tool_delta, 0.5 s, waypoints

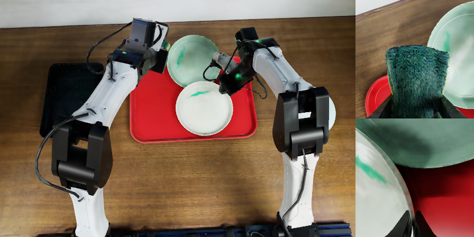R 143 867 437, -35 94 0, 72 26 64, 5. L -70 760 504, 18 77 61, 95 3 -32, 35. Camera 901, -1 93 36, 100 1 0

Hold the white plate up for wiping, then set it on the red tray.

R495502504499497500495 L513487514487499510493
